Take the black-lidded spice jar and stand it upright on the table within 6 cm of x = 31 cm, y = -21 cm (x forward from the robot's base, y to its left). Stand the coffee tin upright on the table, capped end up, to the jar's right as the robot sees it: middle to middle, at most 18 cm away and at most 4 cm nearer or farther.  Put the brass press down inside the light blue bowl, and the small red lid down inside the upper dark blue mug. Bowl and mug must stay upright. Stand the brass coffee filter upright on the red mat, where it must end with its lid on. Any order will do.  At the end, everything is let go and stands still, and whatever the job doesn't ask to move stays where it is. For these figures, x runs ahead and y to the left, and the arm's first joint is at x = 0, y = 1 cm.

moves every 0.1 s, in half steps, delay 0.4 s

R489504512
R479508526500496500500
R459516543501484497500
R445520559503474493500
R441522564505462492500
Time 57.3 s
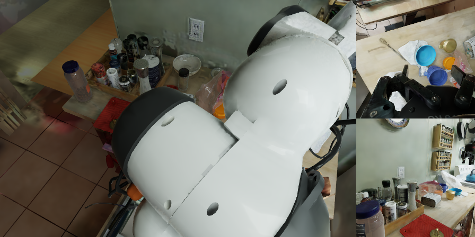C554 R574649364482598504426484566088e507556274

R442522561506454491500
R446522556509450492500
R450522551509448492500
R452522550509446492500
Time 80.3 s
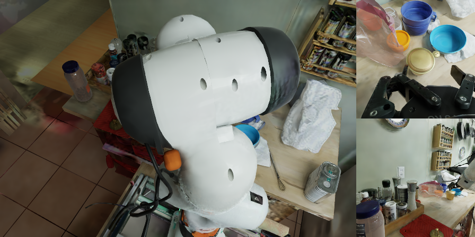C554 R532697384563570533547499412087e507553302

R487506513
R487506513
R490506511
R495504508
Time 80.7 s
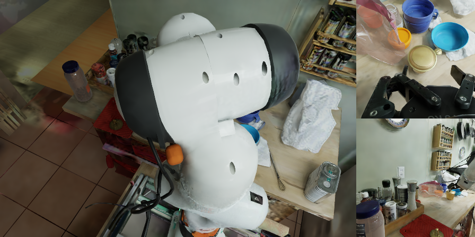C554 R531698385562571533547499412087e508553304

R498502504
hold
hold
R503498498
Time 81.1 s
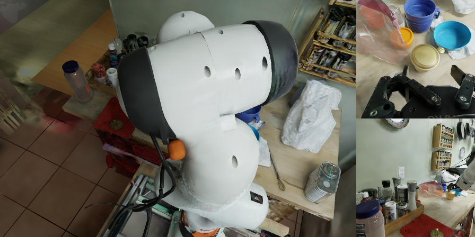C554 R529699386562571534547501412087e508553306

R503496498
R503498498
R502498499
R502498499
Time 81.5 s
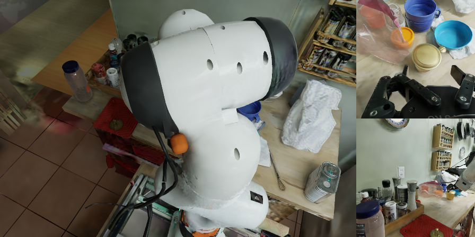C554 R529699386563570533546501411087e509553308

R502498499
R502498499
R502498499
R502498499
R502498499
R502498499
R502498499
R503498498
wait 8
R508514509498496501500
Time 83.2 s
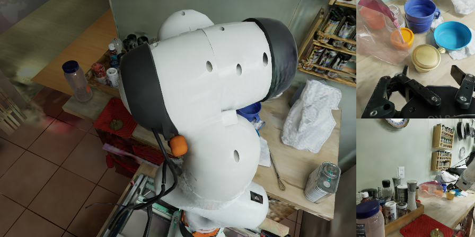C554 R529699386563570534546501411087e509553308

R515528516498492501500
R525546520498494501500
R528562518496496505500
R525566520496498505500
R516556521496502505500
R510550520496504505500
R508544519
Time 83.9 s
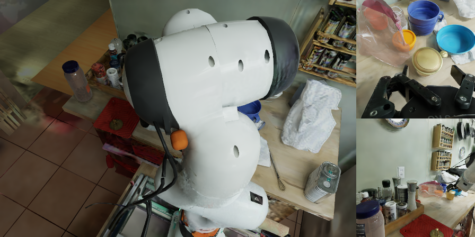C554 R532700388562569538551501414087e510553310

R508540516
R510538515
R509538513
R509536513
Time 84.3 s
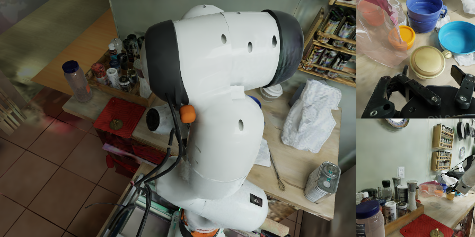C554 R535706389561570538552501415087e514555319

R508536512
R508534512
R507528510
R505522508
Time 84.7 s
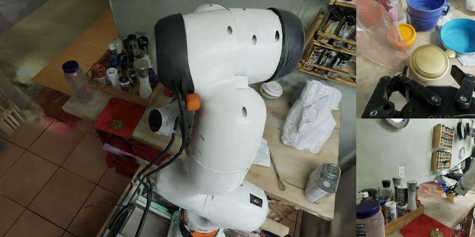C554 R536709390561570538552501415087e517556324

R503518508
R503516508
R503516508
R503516508
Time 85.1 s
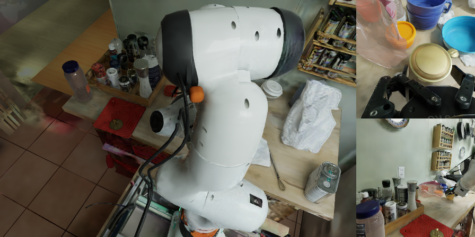C554 R537712390561570537552500415087e518558327

R503514505
R502512503
R501508502
hold
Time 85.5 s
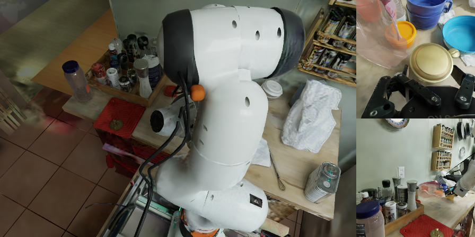C554 R537712391561570537552501414087e519558328

hold
R499496498
R499494498
R500494500
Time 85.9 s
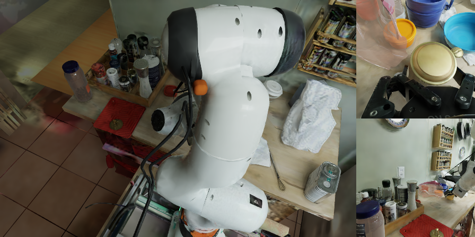C554 R537714391561571536551500414087e520559331

R499494498
R499494498
R499494498
R499494498
R499494498
R499496498
R499496498
R498498497
R498500497
R497500495
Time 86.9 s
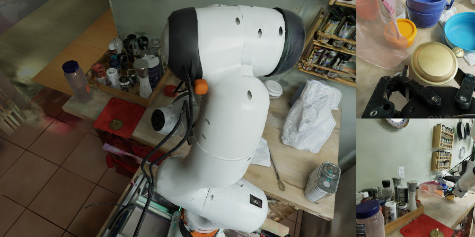C554 R537714392561571536551501414087e520559331

R498500497
hold
hold
hold
hold
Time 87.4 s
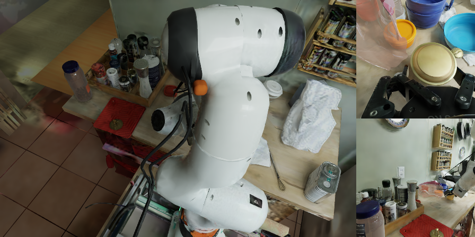C554 R537714391561571536551501414087e520559331

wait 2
R500500500500500500460
R500500500500500500460
R500500500500500500460
R500500500500500500464
R500498500500500500473
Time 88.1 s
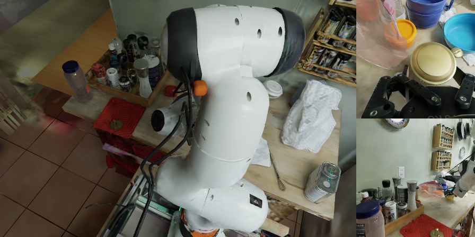C554 R537714391561571536551501414086e520559331

R499498498500500500476
R497482492500500500476
R497466488500500500476
R492440488
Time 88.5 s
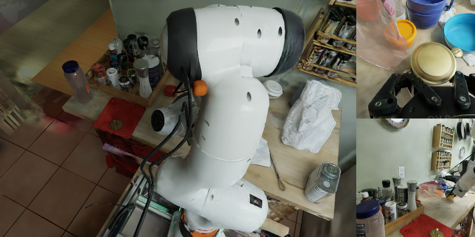C554 R537714391561571536551501414062e520559330

R492418491
R474410500
R459410507
R439424509501500497490
R427438509
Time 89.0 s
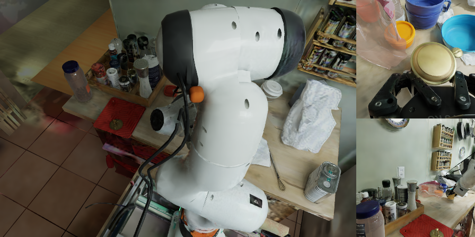C554 R536711390560571536550501414062e518557325

R419454507497502499490
R419464507496504498490
R420470513495506496490
R420474521497506495490
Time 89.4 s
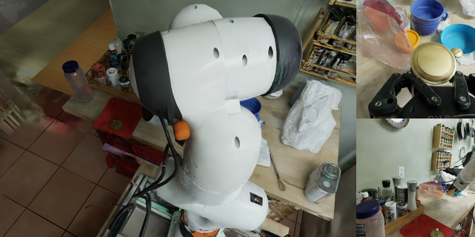C554 R529699392561571536549502413062e511553311

R418480524495506496490
R415486527495506496490
R414496529492508495490
R411502532491510497490
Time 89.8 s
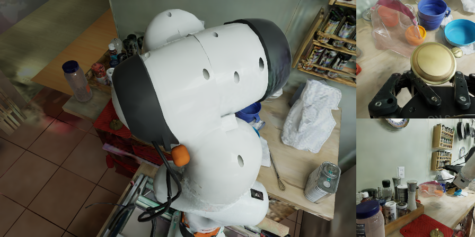C554 R516694392561571536548503412062e507553305

R410510534490510499490
R409514535490512499490
R410520537490512499490
R407522536491514501490
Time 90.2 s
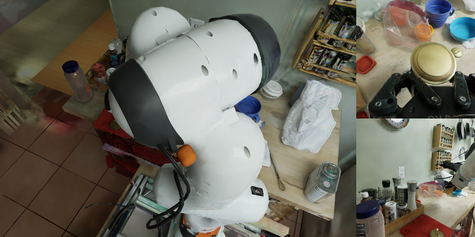C554 R504690395562569537547505412062e505553307

R406528535491514501490
R407530534493516500490
R408534531493516500490
R408536531493516500490
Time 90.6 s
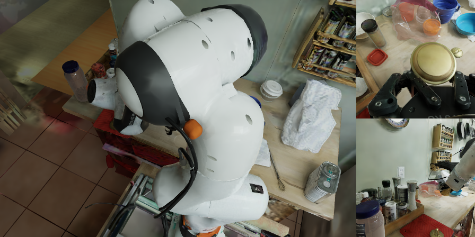C554 R491689400563569535546504411062e505555317

R408538531492516498490
R411540532492516498490
R414544532492516498490
R415550531493516497490
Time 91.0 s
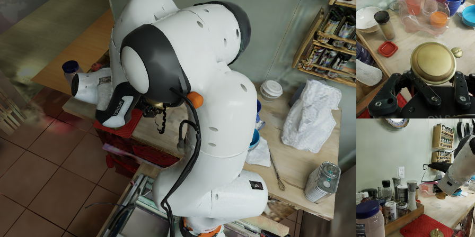C554 R478690405563570533543504410062e504560330

R421556532493516497490
R422560531493514497490
R450552525494512494490
R461558525494510494490
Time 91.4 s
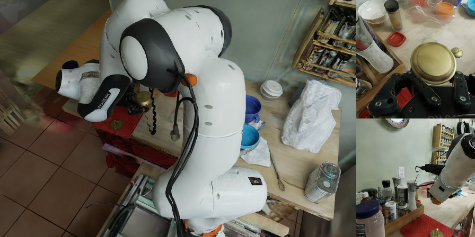C554 R464693408563571531540504409062e500567341

R472560523496510493490
R475560524498508494490
R485550521498508494490
R496548517500506493490
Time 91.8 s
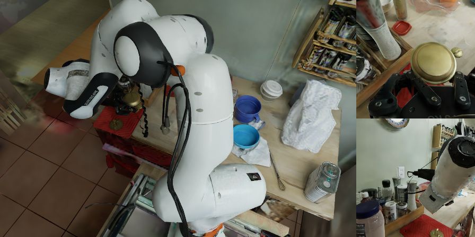C554 R452698411564572528538503407062e494575349

R504544514499506491490
R510542512499504491490
R511540510500504493490
R511538510500504493490
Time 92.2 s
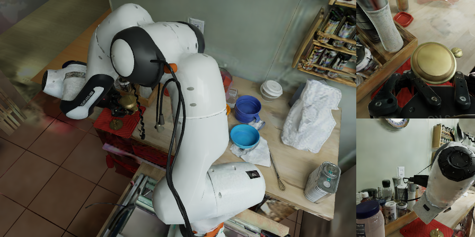C554 R448704412564573526536502407062e490581354

R511538510500504493490
R509538511500504493490
R509538511501504494490
R508532512501502494490
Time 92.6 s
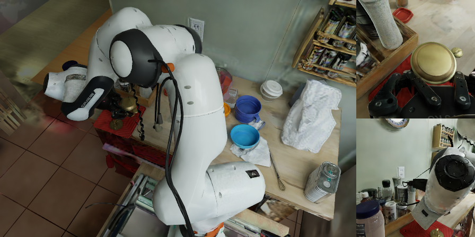C554 R448707412564573525535501406062e489583356

R508528512501502494490
R508524512501502494490
R508522512501502494490
R508520512500504496490
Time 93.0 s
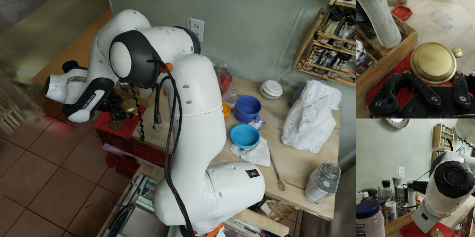C554 R448710412565572525535501406062e489585356

R508520512500504496490
R507520510
R506514506
R504506502
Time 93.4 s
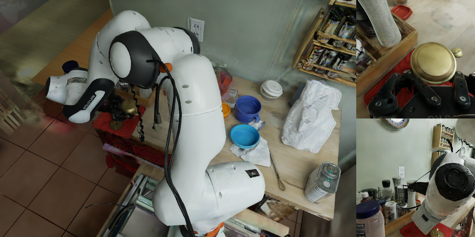C554 R448710412565572525535501406062e488586357

hold
hold
hold
hold
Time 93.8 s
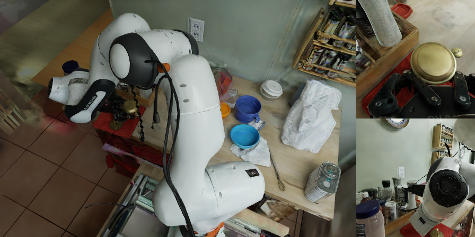C554 R449713413566571524534500406062e488588358

R502498499500498500518
R502496499500498500518
R502496499500498500518
R502498499500500500511
